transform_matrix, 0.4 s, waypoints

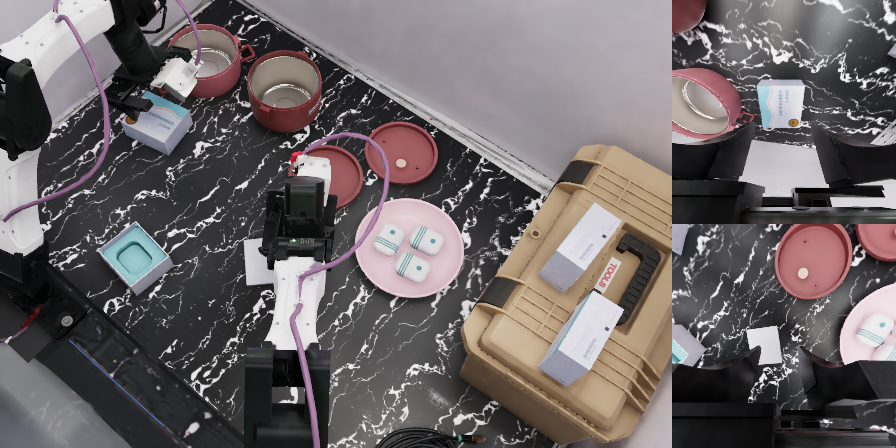R 354 0 91, 46 50 -73, 62 -77 -13, 58. L 384 383 114, 5 -30 -95, -98 -20 1, 91. Camera -17 -356 1131, 37 27 -89, 63 -77 3
right matrix: 0.634 0.619 0.464 0.354 0.393 -0.774 0.496 0.000 0.666 -0.132 -0.734 0.091; gripper: 0.058
left matrix: 0.191 -0.980 0.053 0.384 -0.932 -0.198 -0.302 0.383 0.307 0.008 -0.952 0.114; gripper: 0.091

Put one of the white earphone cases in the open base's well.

right matrix: 0.870 0.208 0.448 0.446 0.168 -0.978 0.128 -0.087 0.464 -0.036 -0.885 0.076
left matrix: 0.191 -0.980 0.052 0.384 -0.932 -0.198 -0.302 0.383 0.307 0.009 -0.952 0.114; gripper: 0.092
